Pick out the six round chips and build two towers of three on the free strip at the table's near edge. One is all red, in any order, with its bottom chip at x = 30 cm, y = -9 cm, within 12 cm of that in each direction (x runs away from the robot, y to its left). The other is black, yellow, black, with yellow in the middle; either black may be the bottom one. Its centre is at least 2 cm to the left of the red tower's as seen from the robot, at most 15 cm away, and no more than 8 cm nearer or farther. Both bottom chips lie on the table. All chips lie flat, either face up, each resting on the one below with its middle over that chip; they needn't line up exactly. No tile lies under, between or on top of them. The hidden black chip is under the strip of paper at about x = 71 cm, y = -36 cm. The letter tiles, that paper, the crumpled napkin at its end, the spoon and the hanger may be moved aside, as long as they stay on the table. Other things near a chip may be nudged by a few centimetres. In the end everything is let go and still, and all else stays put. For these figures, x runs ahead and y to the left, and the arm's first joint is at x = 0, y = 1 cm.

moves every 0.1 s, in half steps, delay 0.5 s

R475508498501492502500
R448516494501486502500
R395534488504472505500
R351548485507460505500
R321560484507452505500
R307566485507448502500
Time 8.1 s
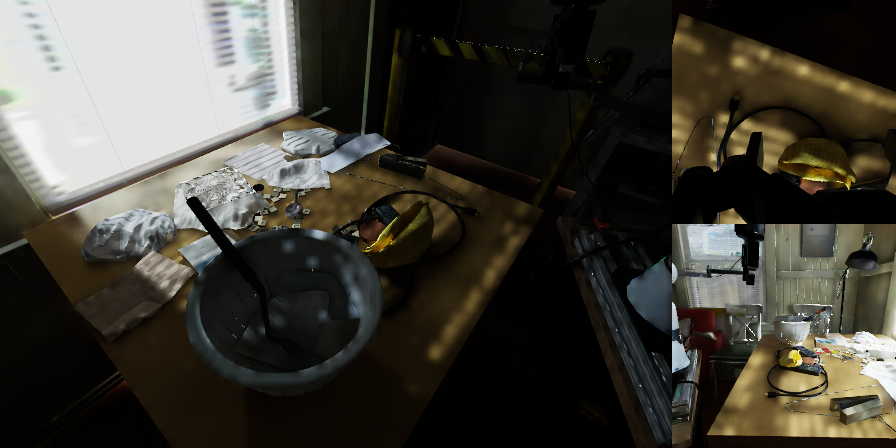C541 R591550392503598482466484407088e678461328

R301568491507448502460
R300570496505448503460
R300572496505448503460
R300574499505448503469
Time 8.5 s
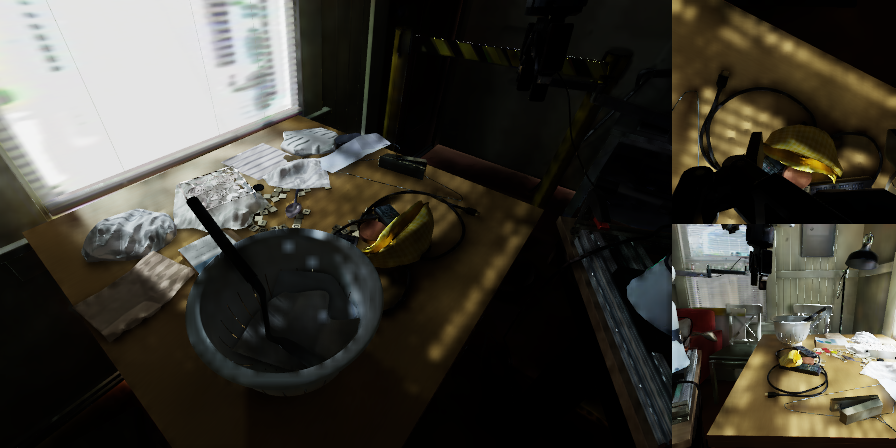C541 R579554389502599485479486403088e672459333

R298578497507450505479
R297580496507450505490
R299584495507450505500
R300586493507452505500
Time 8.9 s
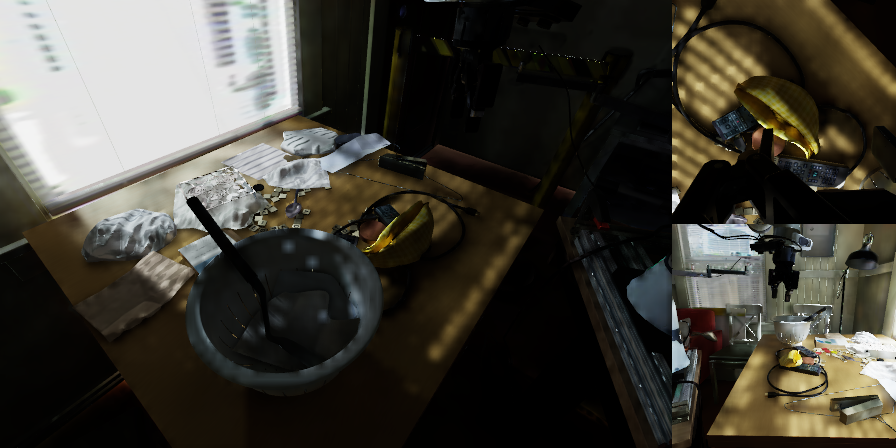C541 R552564385503599489504489401068e649455341

R300592493505452506500
R300596493505454506500
R303604494505456506500
R306610494505458506500
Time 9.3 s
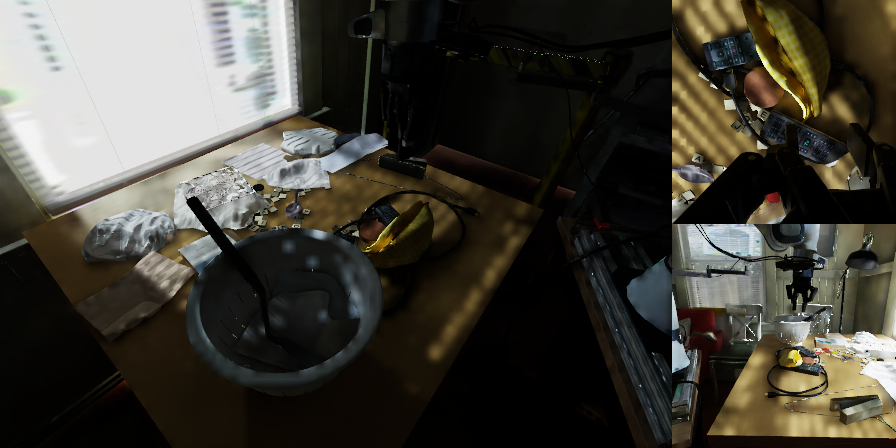C541 R526575382504600493529493405042e623458344

R316622493504462507500
R326632496504468507500
R359626502501476507500
R387616507499484506500
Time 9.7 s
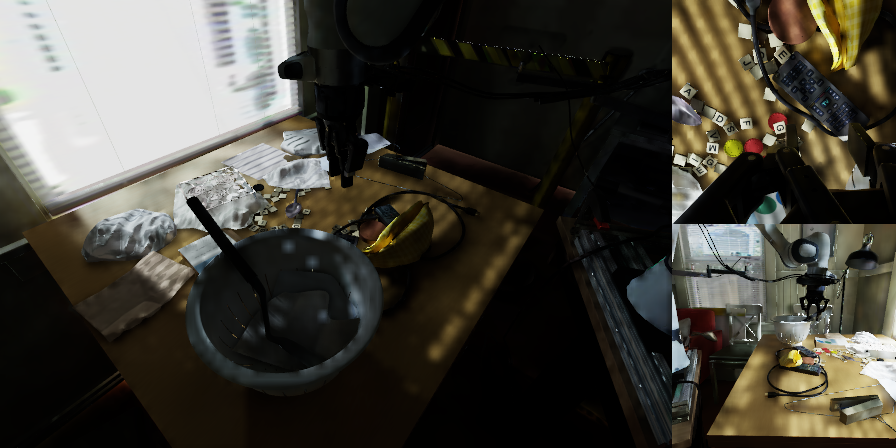C541 R501588380504600497550496414042e600470345

R421588511499492506500
R443562513498496507500
R459530510498496507500
R469506507498496507500
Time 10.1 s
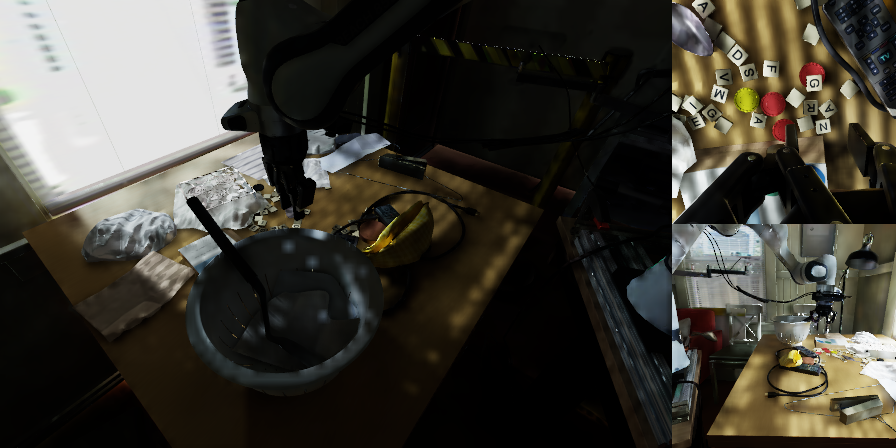C541 R479606376503600500565499424042e581488346

R474494503498498507500
R478490502497498505500
R480490501497498505500
R483494501
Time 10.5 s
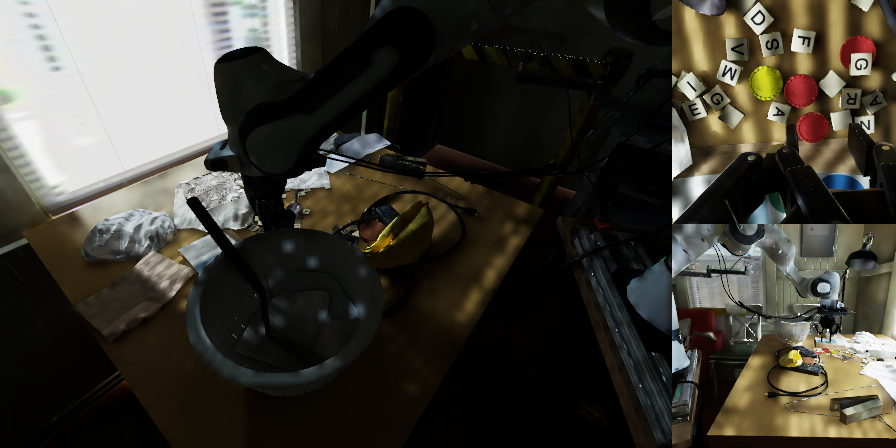C541 R470621377503600501568499426042e572503347

R488496502
R493500501
R494502499
R496502498
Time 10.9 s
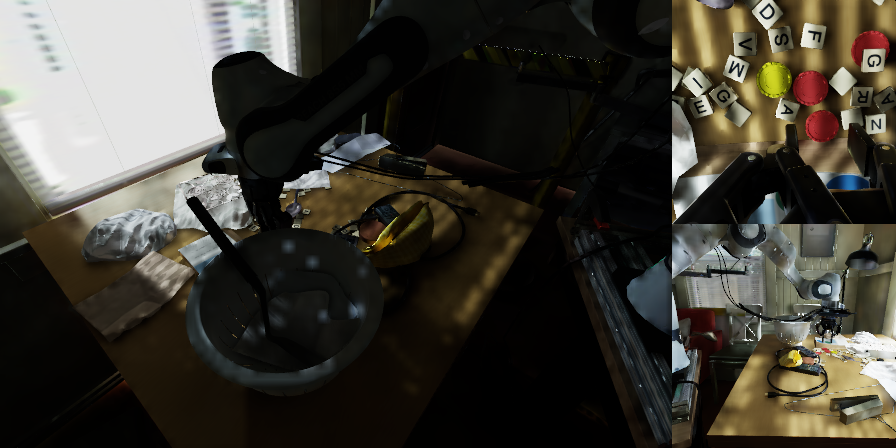C541 R469622377502600501568500427042e572505348

hold
hold
hold
hold
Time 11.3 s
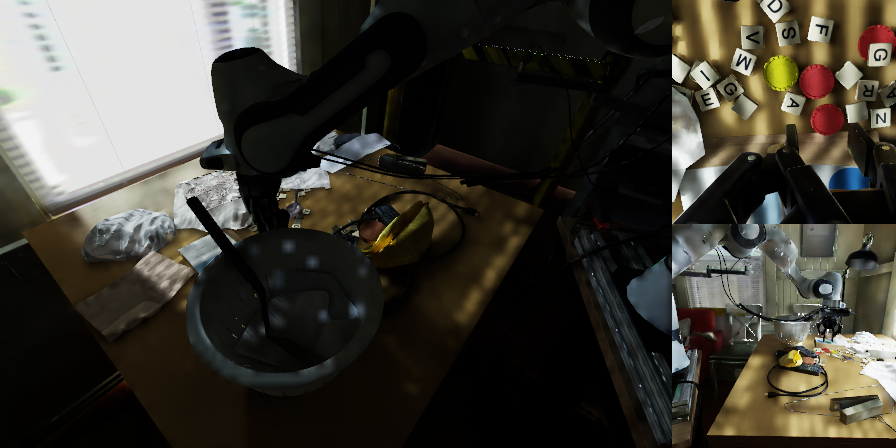C541 R467621378500600500568500427042e572506348

hold
R506516495
R512532490500498500500
R517546486
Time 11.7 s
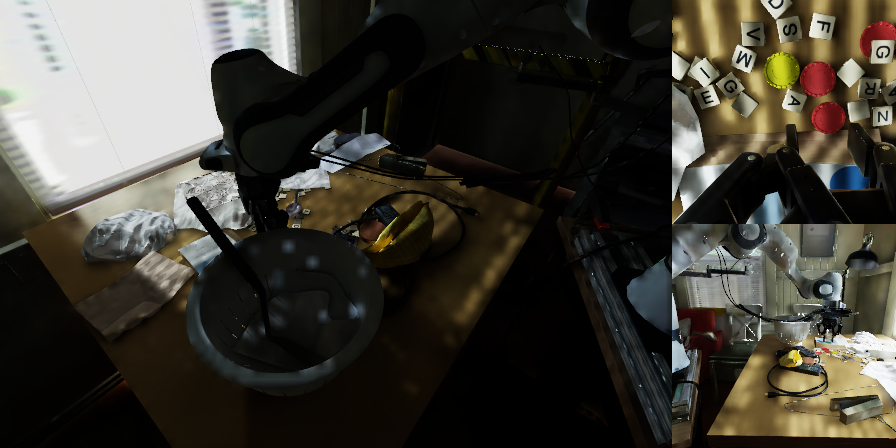C541 R466621378500600500569500427042e571506349

R523556481502496499500
R521548485
R518534490
R513518494
R512510498
R512506498
R510508497
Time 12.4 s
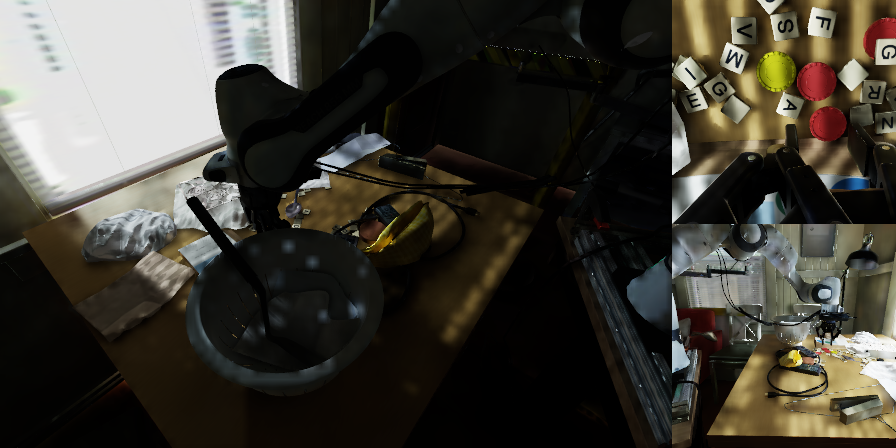C541 R467627376500600500569500428042e571508349

R510506497
R510506497
R510502497
R510502497
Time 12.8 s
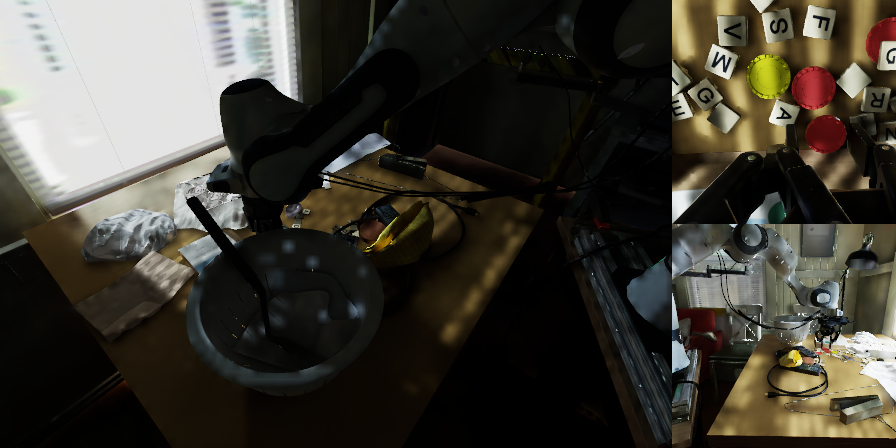C541 R468631375500600500570500428042e570510348

R510500497
R510500497
R510500497
R510500497
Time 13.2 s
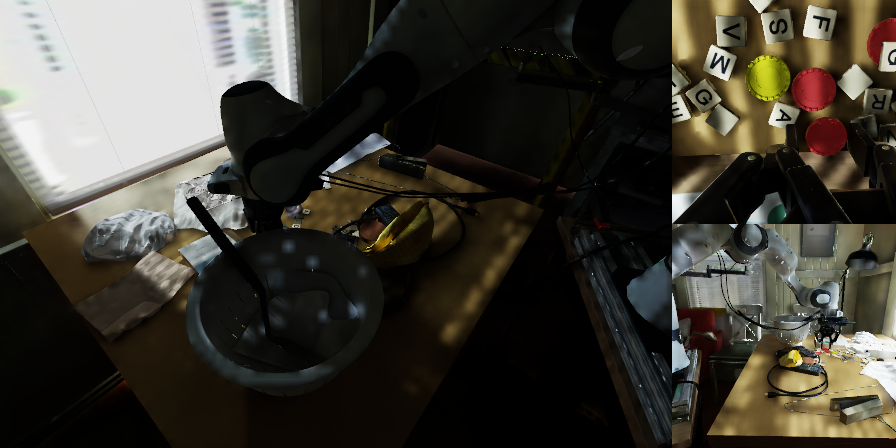C541 R468632375500600500570500428042e570510348

R512500498
R510500500
R510500500
R510500502
R508500504
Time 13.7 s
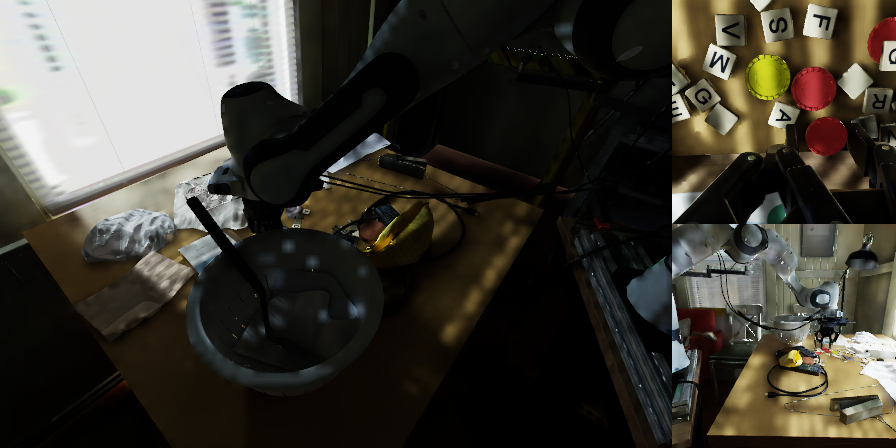C541 R468632375500600500570500428042e570510348

R504500505
R502500506
R501500504
R501500504
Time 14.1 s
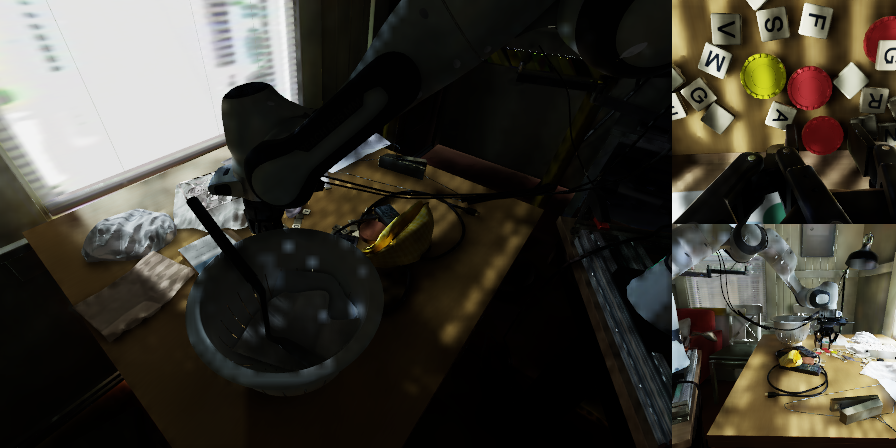C541 R468632375500600500570500429042e570510348

R500500503
R500500503
R498502501
R498504501
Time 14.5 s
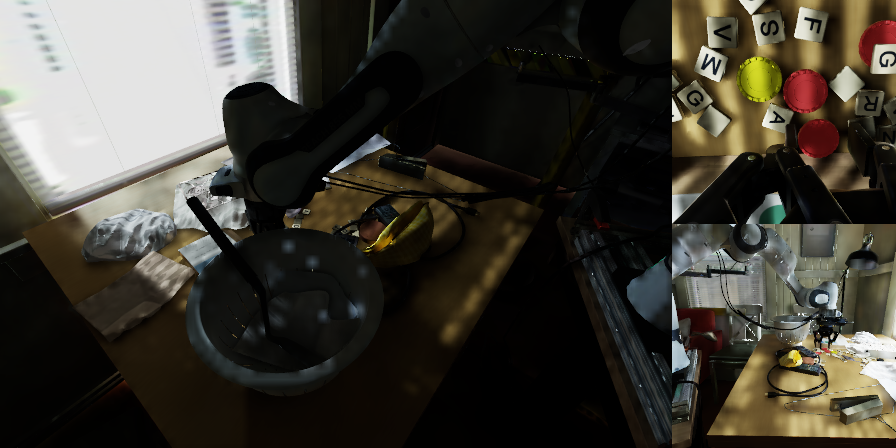C541 R469632375500600500570500429042e570509348

R498504501
R498504501
R498504501
R498504501
R498504501
R498504501
R498504501
R498504501
R498504501
R497504500
R497504500
R497504500
R497504500
R497502500500500500460
R497500500500500500460
R498502501500500500462
R500504500500502500471
R500504500500502500471
R500504500500502500471
hold
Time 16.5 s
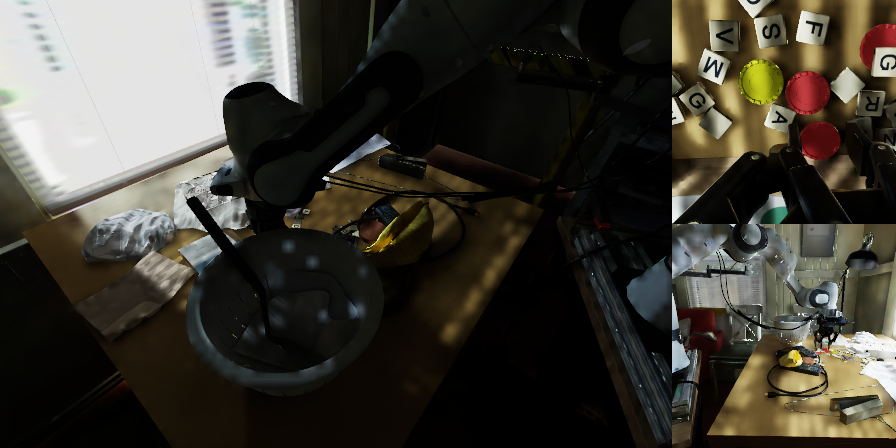C541 R469632375500600501570500429034e570509348

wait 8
R497492500
R497480500
R514442504
R531404506
R579380510498506501490
R627362510497508500490
R673372505497510500490
R702386500496512501490
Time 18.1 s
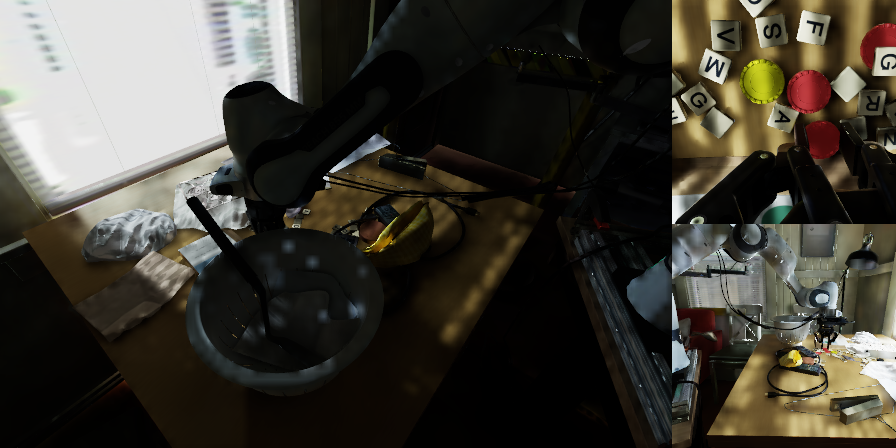C541 R469632375500600501570500429029e571508348

R720408487496512501490
R728424478496512501490
R728440468497512503490
R724450461498512504490
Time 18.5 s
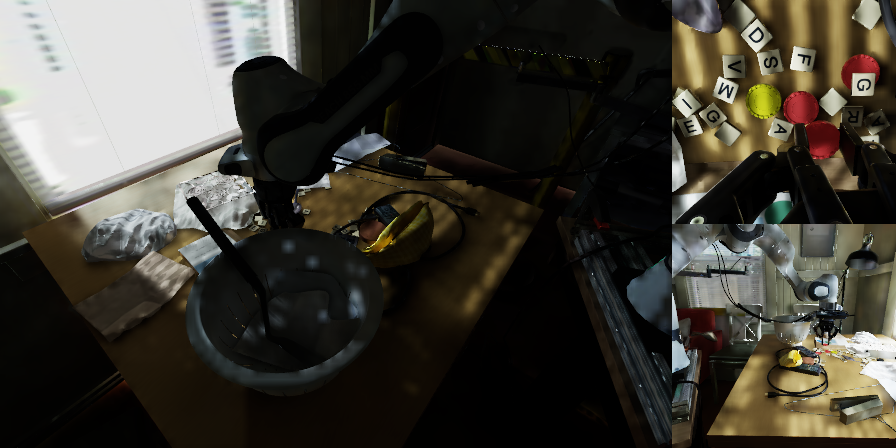C541 R476622379500600502568501427029e576498348

R718462453498514504490
R713470447497516505490
R704486436498516507490
R696500430498516507490
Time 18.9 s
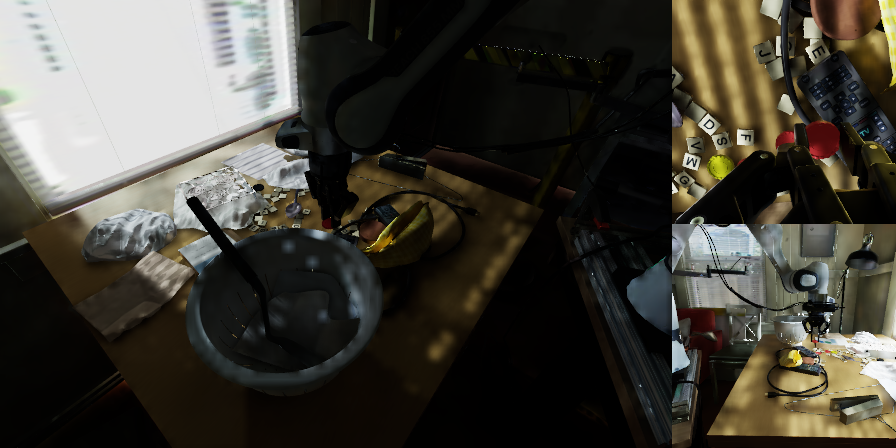C541 R503612382502600501563500423029e591477347

R674526422499514508490
R654550417499512508490
R609562434499508506490
R569570448499506506490
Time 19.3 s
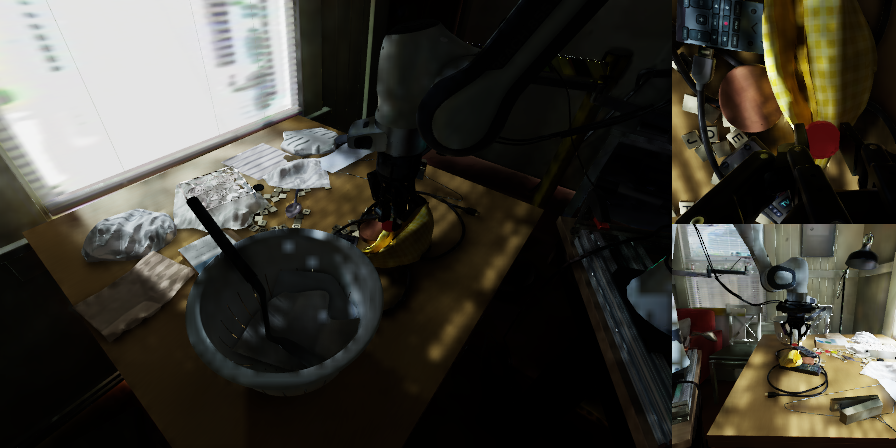C541 R533612378503600501558499418029e607465345

R526560468499504506490
R501554486
R493538501
R488524507
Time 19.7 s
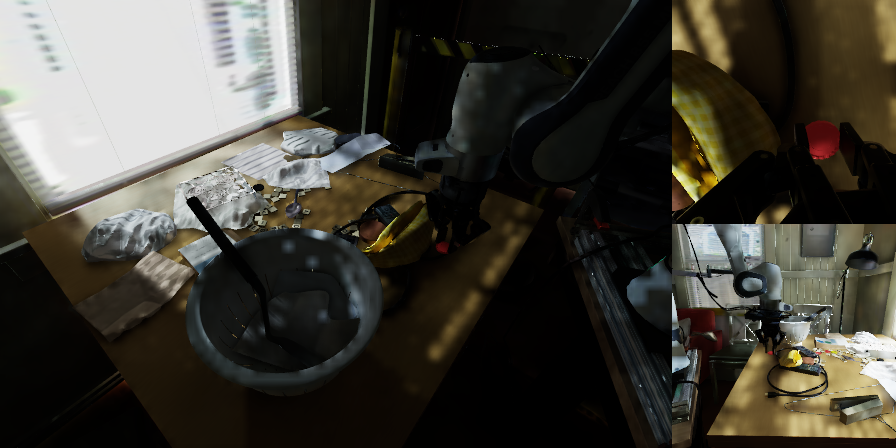C541 R560619368502600500553499415029e617460344

R482510510
R479502509
R478498508
R479498507
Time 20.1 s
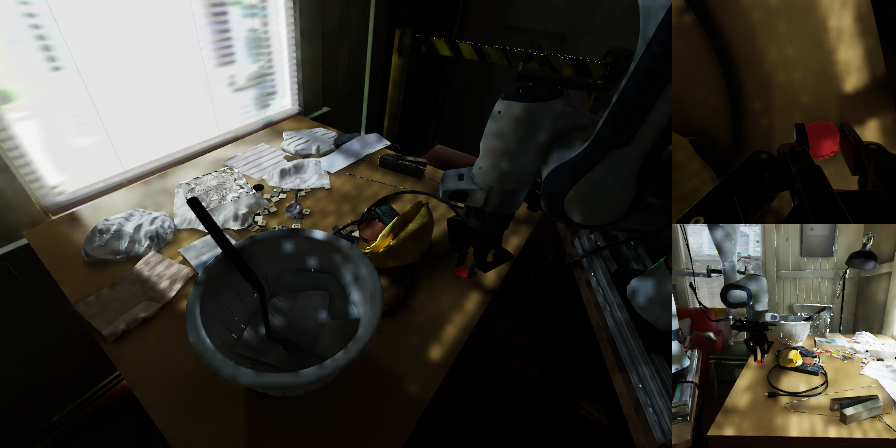C541 R567628362501600500550500414029e611463344

R482496507
R482496507
R482496507
R482496507
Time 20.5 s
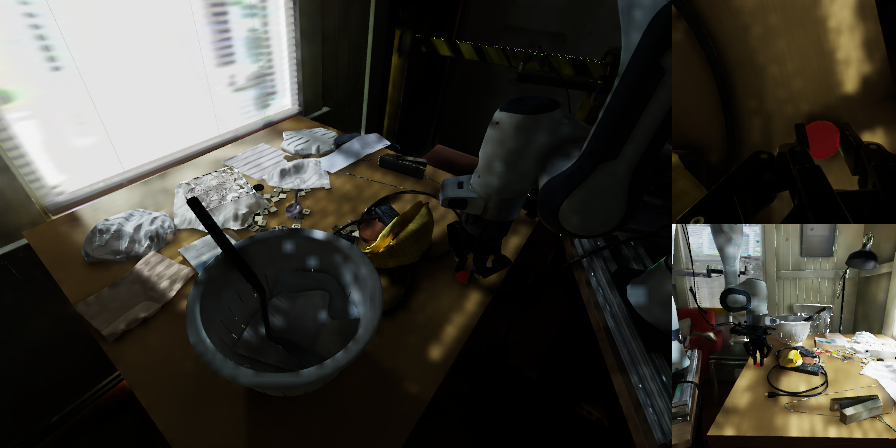C541 R568631362501600501550500413029e607465346

R484496506
R490498503
R496498501
hold
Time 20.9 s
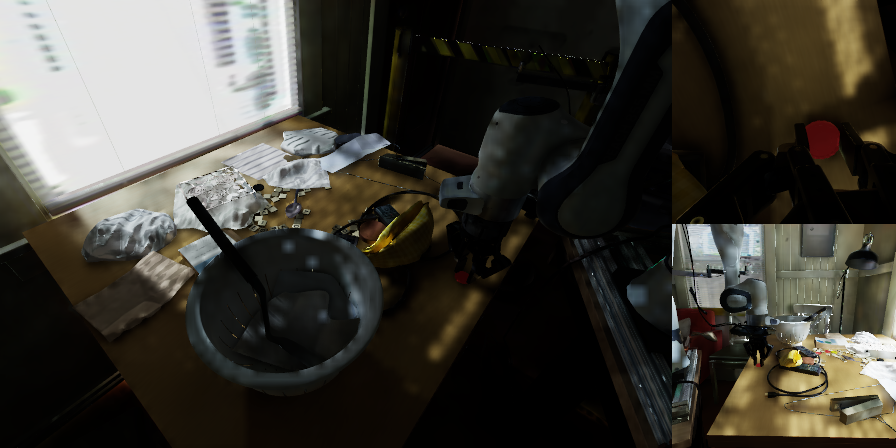C541 R568631362501600500550500413029e606465346

hold
hold
R502502499
hold
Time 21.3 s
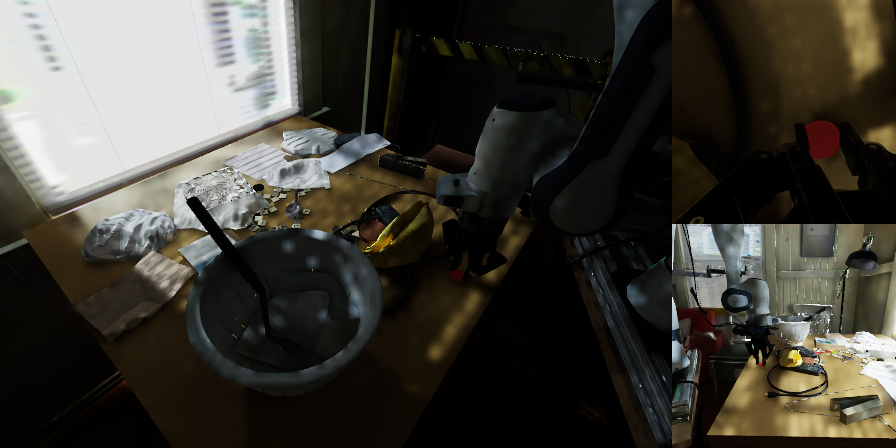C541 R566631363499600500551501414029e607465346

R502502499499502498514
R500502500500502500513
R500498500500502500513
R500494500500500500505
R496470501
R494446502500502500500
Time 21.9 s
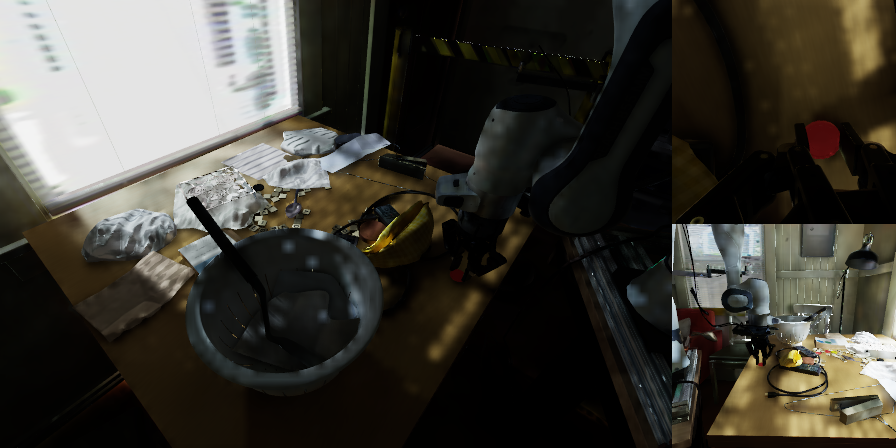C541 R566631363500600500551500414029e606465346

R456414510500518500500
R419386512499532498500
R376386516499548498500
R350398520499556498500
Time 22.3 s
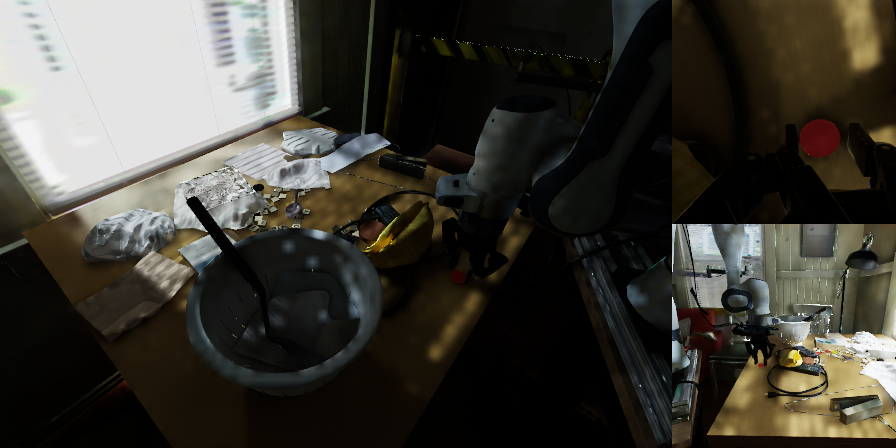C541 R566631363500600500551500414042e607465346

R338426527500562497500
R333454534501566494500
R329480537501568494500
R324500541499570493500
